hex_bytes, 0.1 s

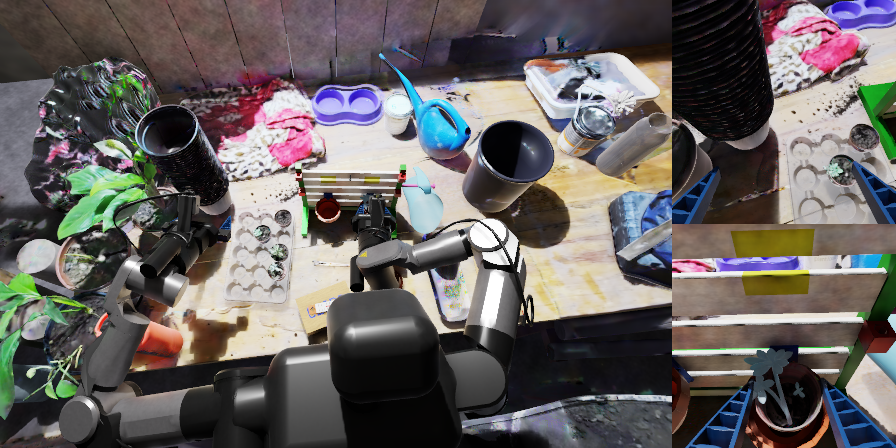R 92 1012 485, 2 49 87, 100 0 -2, 54. L -349 900 405, 10 60 79, 99 2 -13, 101. Camera 1137, -2 92 39, 100 2 0

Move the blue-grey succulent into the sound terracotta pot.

7F87F87FE7F280082353F800800800800800800000
